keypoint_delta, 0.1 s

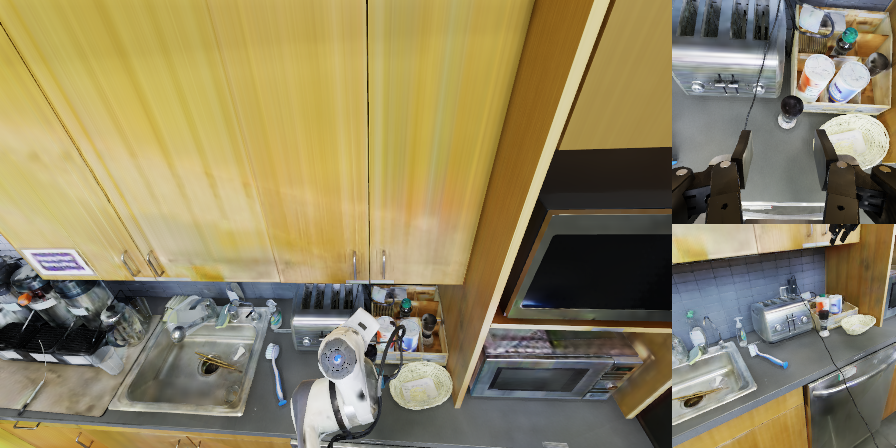R -7 814 528, 9 77 64, 100 -8 -5, 47. Camera 1286, -4 61 79, 100 7 0

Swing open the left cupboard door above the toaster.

R495458531507463540515464529
